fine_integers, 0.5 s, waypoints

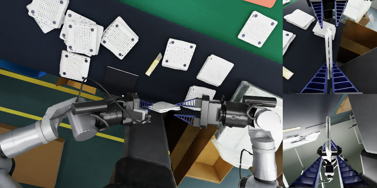R 208 -50 127, -37 88 -31, -91 -27 32, 37. L 173 40 98, 7 -84 -53, -91 -27 31, 11. Camera 543 210 751, -45 -16 -88, 33 -95 1
20765,-4975,12671,-16083,15235,14716,3738,17251,3970,9785,18897,-11747,7288,1089

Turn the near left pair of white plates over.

19694,-2819,11830,-16037,15224,14735,0,17187,3943,9787,18883,-11763,7295,0
